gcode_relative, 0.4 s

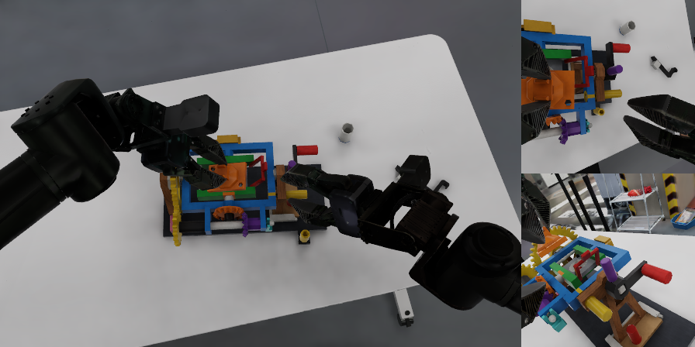R 443 -127 241, 51 62 -59, -63 -19 -75, 44. L 499 -20 239, -9 -53 -84, -98 21 -2, 24. Camera 149 -28 1099, 36 -7 -93, -18 -98 0

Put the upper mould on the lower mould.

T1 G91 G1 X-0.1 Y0.2 Z0.3 A0.0 B0.0 C0.0 S42.6
T2 G91 G1 X17.4 Y-8.3 Z-14.4 A12.4 B5.5 C2.7 S10.8
